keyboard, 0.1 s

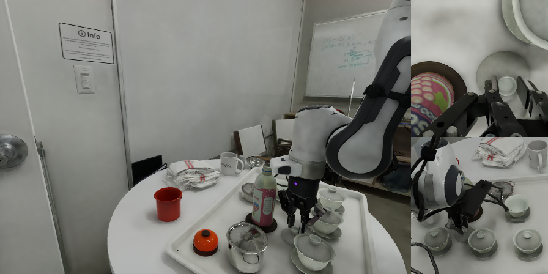R 268 392 487, 0 100 0, 58 0 -81, 25. Camera 435, 0 26 97, 100 -2 0

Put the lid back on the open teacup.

> r9 x25
